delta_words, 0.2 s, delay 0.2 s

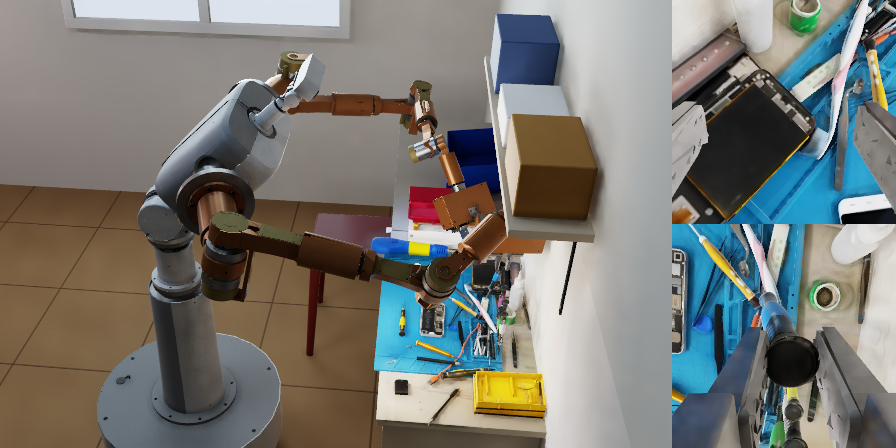R 396 1131 1482, 0 97 23, 100 1 -2, 15. L 372 1193 1648, 34 76 -56, -81 -7 -58, 51. Base. Camera 1325, 0 56 83, 100 0 0

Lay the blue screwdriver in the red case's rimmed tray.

R right 0 close 6 L left 72 up 43 near 59 tipaway 1 ccw 1 tipright 2 close 1 B500500502
